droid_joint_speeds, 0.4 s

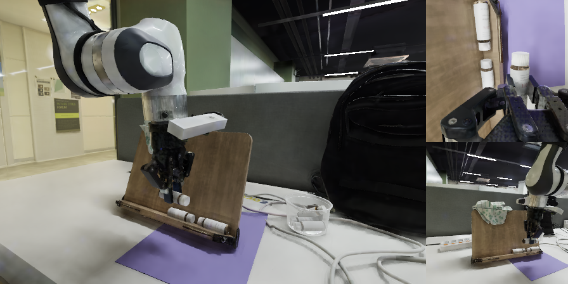R joints -48 7 40 -153 -10 164 -81, 447 -44 121, 11 -1 -99, -98 15 -11, 23. Camera 85 -328 298, 88 45 -12, 46 -89 2

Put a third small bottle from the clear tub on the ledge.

[0.32, 0.03, -0.14, -0.06, -0.56, 0.22, 0.66, 1.00]
